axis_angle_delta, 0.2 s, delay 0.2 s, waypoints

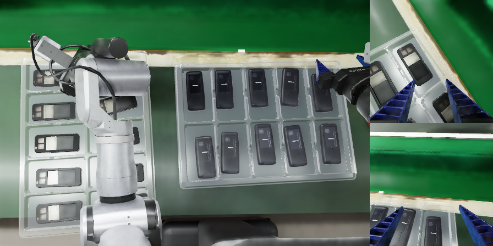R 438 -223 124, 80 11 -59, 13 -99 -1, 103. L 433 428 69, 38 51 -77, 86 -50 9, 57. Camera 144 196 862, 18 -6 -98, -1 -100 6

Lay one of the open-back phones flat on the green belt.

left position: 0.1 1.2 -0.6; rotation: -0.15 0.20 0.97 10.0; gripper: 5.6
